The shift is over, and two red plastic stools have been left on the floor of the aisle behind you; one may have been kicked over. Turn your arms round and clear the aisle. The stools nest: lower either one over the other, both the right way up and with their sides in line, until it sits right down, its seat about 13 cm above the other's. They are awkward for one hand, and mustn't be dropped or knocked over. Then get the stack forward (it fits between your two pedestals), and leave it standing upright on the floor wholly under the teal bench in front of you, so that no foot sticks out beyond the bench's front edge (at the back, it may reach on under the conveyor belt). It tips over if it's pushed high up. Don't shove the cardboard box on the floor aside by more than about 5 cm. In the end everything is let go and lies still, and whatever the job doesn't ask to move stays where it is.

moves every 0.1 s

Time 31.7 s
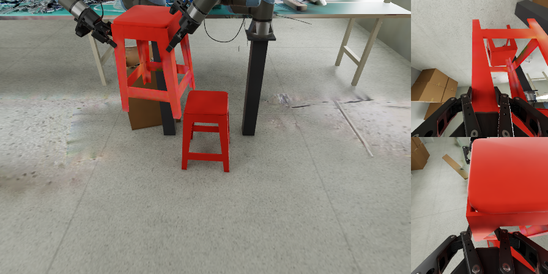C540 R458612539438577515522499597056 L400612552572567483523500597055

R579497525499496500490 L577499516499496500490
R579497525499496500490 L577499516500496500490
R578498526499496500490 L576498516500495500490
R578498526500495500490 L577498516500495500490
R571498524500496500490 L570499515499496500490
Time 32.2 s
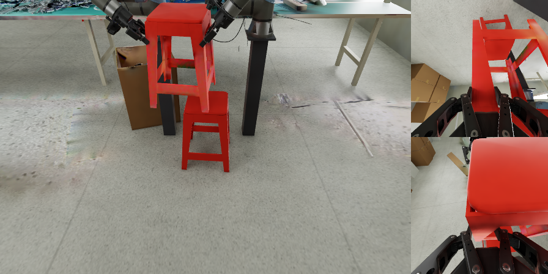C540 R493612552437577510515500599056 L434612561573567488516500599055

R565498521500496500490 L564499514499496500490
R545498515 L544499510
R530498511 L530499507
R512498504 L512499503
R505499502 L506499501
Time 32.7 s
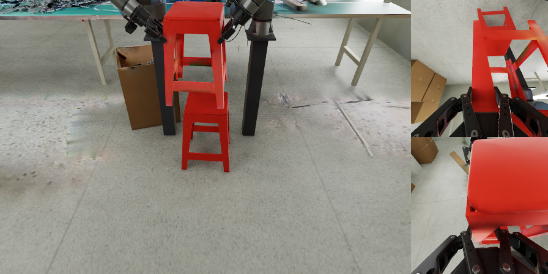C540 R510611557437577508512499599056 L450612565574567490513500599055

hold
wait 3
R505500501 L506499501
R511500502 L512500501
R525507505 L525507503
R533513506 L533513505
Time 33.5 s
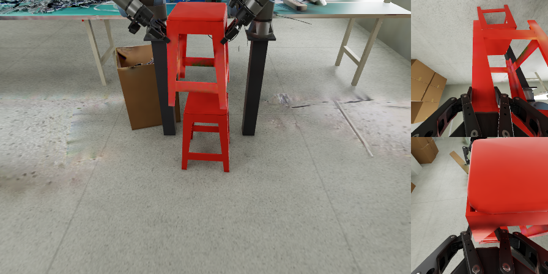C540 R515613558437577508512500599056 L456613565574567490513501599055

R530530507500499501490 L530530505
R521542506 L521542504500499500490
R510552504 L510553502
R504553502 L504554502
R500554501 L500555501
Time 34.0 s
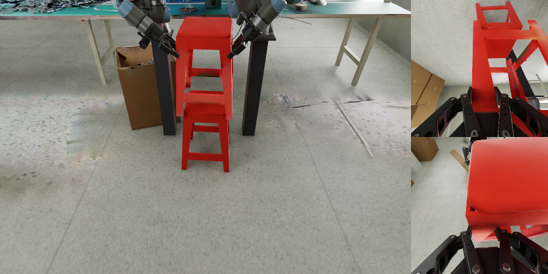C540 R522633560436577507511500599056 L463634567574567490512501599055

R499555501 L500555501
R500554500 L500554500
R500554500 L500554501
R500554500 L500554501
R500554500 L500554501
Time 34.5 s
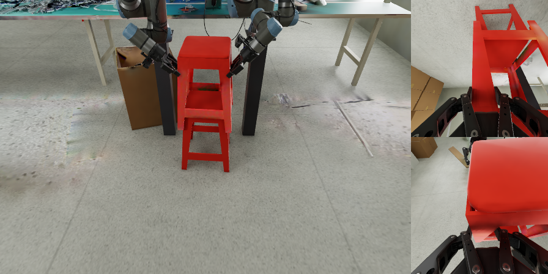C540 R522658560436577507511500599056 L463659567574567490512501599055

R500554500 L500554500
R500554500 L500554500
R500555500 L500554500
R500555500 L500553500
R500547500 L500546500
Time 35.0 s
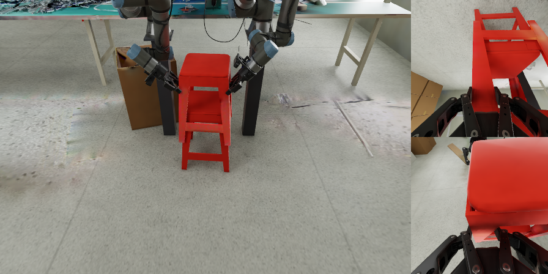C540 R522682560436577507511500599056 L463683567574567491512500599055

R500539500 L500538500
R500530500 L500530500
R500528500 L500527500
R500522500 L500521500
R500518500 L500517500
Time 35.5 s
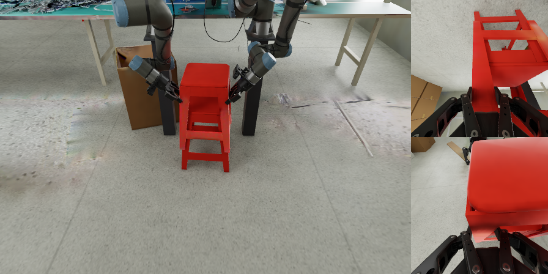C540 R522696560436577507511500599056 L463697567574567491512501599055

R500512500 L500511500
R500508500 L500507500
R500504500 L500503500
hold
hold
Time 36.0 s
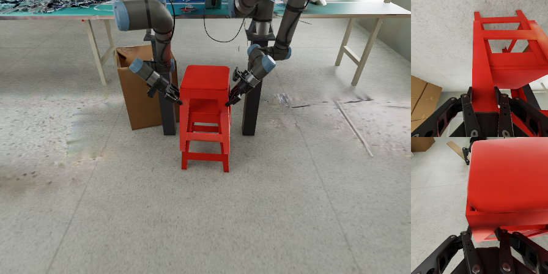C540 R522699560436577507511500599056 L463699567574567491512501599055

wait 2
R500503500 L500502500
R500505500 L500504500
R500506500 L500505500
R500505500 L500505500
R500505500 L500505500
R500506500 L500505500
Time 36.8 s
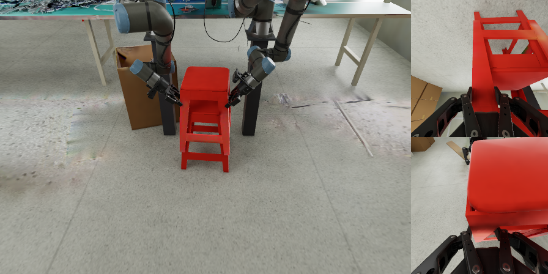C540 R522701560436577507512500599056 L463702567574567490512501599055

R500505500 L500504500
R500504500 L500504500
R500503500 L500504500
R500504500 L500504500
R500504500 L500503500
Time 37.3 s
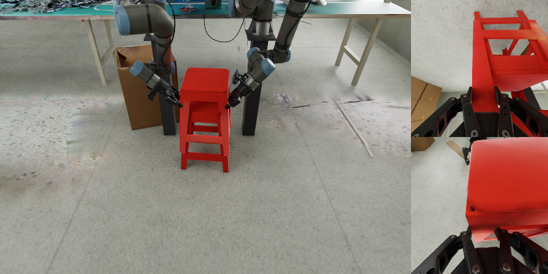C540 R522703560436577507512500599056 L463703567574567490512501599055

R500503500 L500503500
R500502500 L500503500
R500502500 L500503500
R500503500 L500503500
R500503500 L500503500
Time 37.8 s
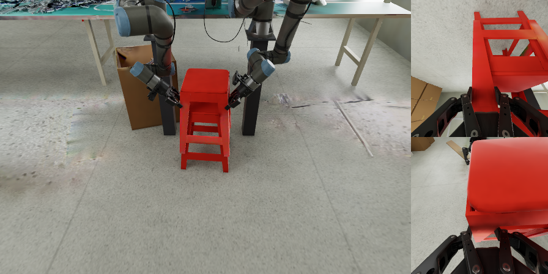C540 R522704560436577507512500599056 L463705567574567490512501599055

R500503500 L500503500
hold
R500502500 L500502500
R500502500 L500502500
R500503500 L500503500
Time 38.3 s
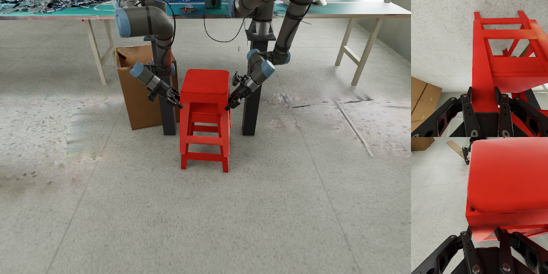C540 R522705560436577507511500599056 L463705567574567490512501599055

R500503500 L500503500
R500500500 L500500500
hold
hold
hold
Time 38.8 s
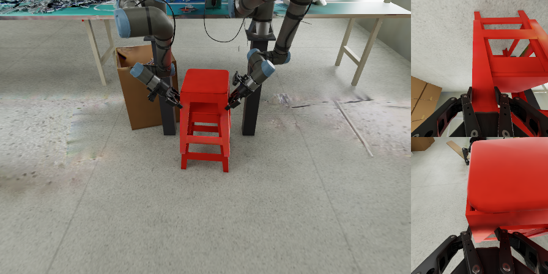C540 R522705561436576508511500599056 L463705567574566490512501599055

R500502498
R500502498
R500502498500500500532 L500501499500500500533
R500500500500500500532 L500500500500500500533
R500500500500500500532 L500500500500500500533
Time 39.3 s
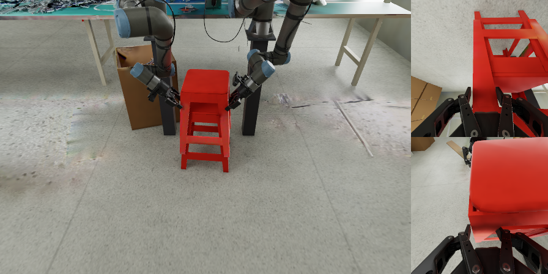C540 R522705560436576508511500599070 L463705567574566490512501599070

R500499501500500500524 L500500501500500500524
R500499500500500500511 L500500500500500500511
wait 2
R502497499 L498497500
R504494499 L495495501
R510488498 L488489502
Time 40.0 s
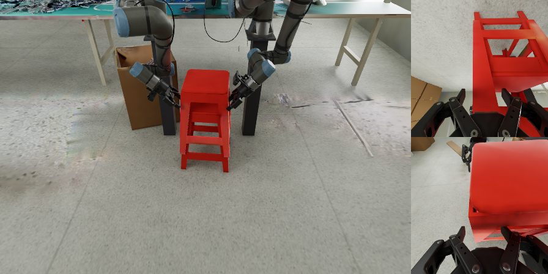C540 R523704561436576508511499599087 L462704568574566491512500599088

R515483498 L483485502
R521482496 L477484502
R524484495500500501500 L475487502
R526517490502501507500 L475519500500499496500
R526549488503502512500 L478549497500498492500
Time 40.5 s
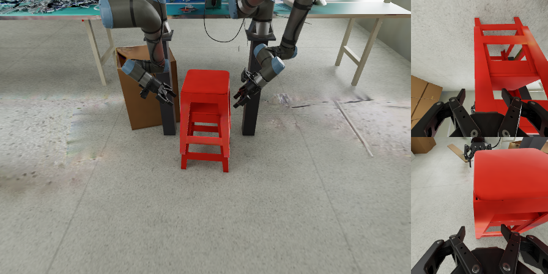C540 R533702558432573509512499599087 L452704568576565491512500599088

R524572489503501515500 L479570498499499490500
R521570496502500515500 L480567502499500490500
R516558500501499513500 L483556505499500492500
R513549502501499512500 L486547505499500493500
R507532503500499508500 L490530505498500495500
